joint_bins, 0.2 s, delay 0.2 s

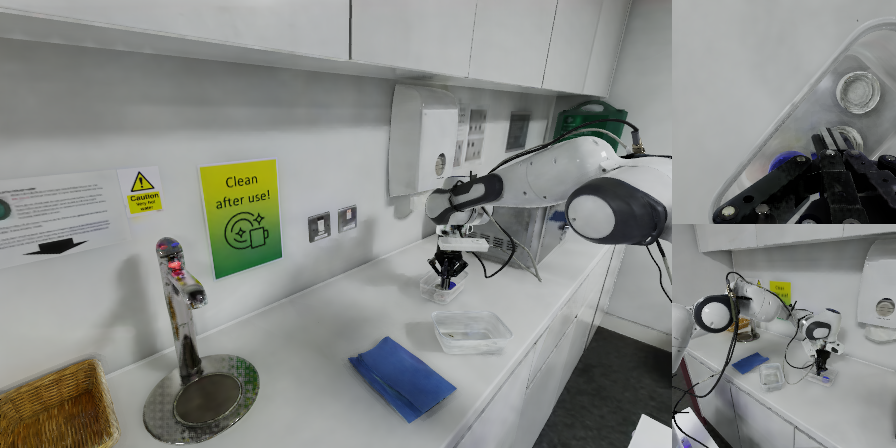R joints -3 35 -18 -85 17 113 12, 653 -187 27, -7 10 -99, 63 78 4, 2. Camera 141 643 539, 75 -58 -32, -61 -79 0

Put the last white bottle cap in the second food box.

127 129 128 129 129 126 128 51
